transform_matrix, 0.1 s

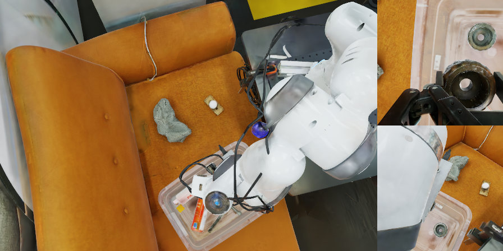R 374 187 188, -19 -23 -96, -40 91 -14, 61. Camera 516 240 1499, -5 -20 -98, -97 24 0
matrix: -0.898 -0.396 -0.190 0.374 -0.352 0.908 -0.225 0.187 0.262 -0.135 -0.956 0.188; gripper: 0.061

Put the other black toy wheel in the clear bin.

matrix: -0.869 -0.460 -0.184 0.373 -0.415 0.879 -0.234 0.201 0.269 -0.127 -0.955 0.139; gripper: 0.021
